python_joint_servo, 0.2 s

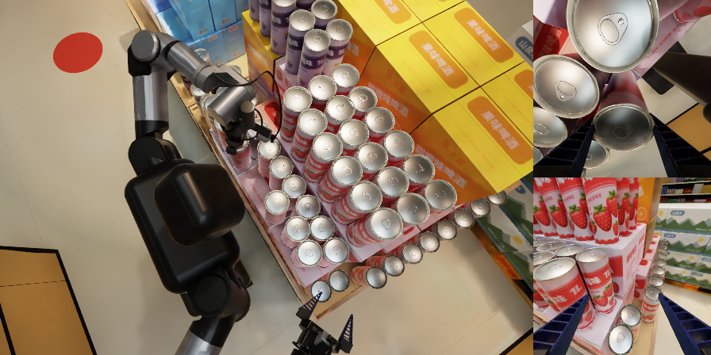R joints 75 -51 -51 -126 11 -43 -11, 245 -401 226, 88 40 -24, 42 -91 0, 103. L joints -107 87 -71 -130 116 90 64, 248 203 213, 0 0 -100, -72 -69 0, 77. Camera 132 -195 1145, 14 25 -96, 87 -50 0
right.servo_j([1.305, -0.888, -0.890, -2.195, 0.187, -0.749, -0.186])
right.gripper.move(0.103)
left.servo_j([-1.869, 1.513, -1.245, -2.275, 2.033, 1.578, 1.124])
left.gripper.move(0.077)

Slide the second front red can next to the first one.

left.servo_j([-1.880, 1.539, -1.287, -2.274, 2.027, 1.565, 1.156])
left.gripper.move(0.066)
